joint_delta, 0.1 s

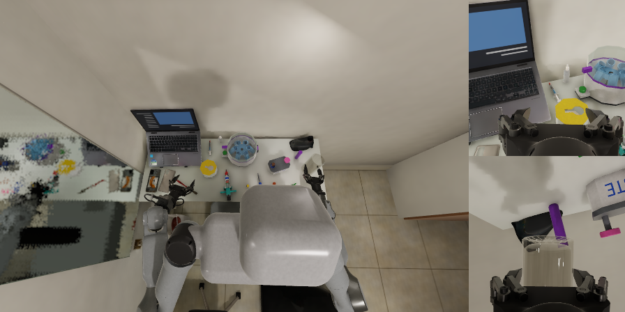R joints 76 -61 -138 100 -134 -14 8, 415 -394 137, 98 2 -19, 3 97 24, 81. L joints 116 -69 -71 -137 -23 32 32, 300 322 250, 79 -23 -56, -28 -96 0, 89. Camera 29 41 1296, 36 2 -93, 2 -100 -2

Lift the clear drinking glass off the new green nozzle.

R516490480449433440500459
